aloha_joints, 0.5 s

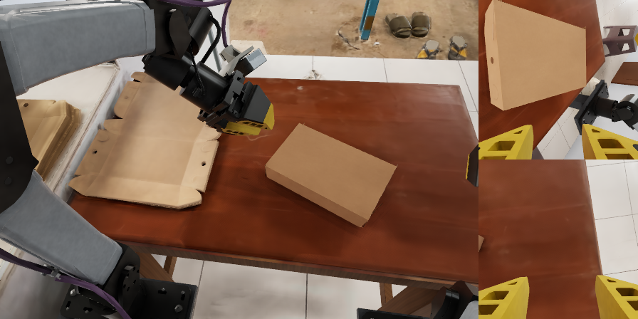R joints -22 50 43 -53 -5 -14, 211 -299 140, 49 -11 -86, -12 -99 5, 45. L joints -13 89 64 -55 50 1, 259 43 153, -5 -77 -63, -30 -59 75, 31. Camera -84 -4 542, 57 15 -81, 15 -99 -8
[-0.222, 1.549, 1.112, -0.952, 0.869, 0.018, 0.33, -0.376, 0.876, 0.754, -0.923, -0.081, -0.246, 0.48]

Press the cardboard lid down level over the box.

done
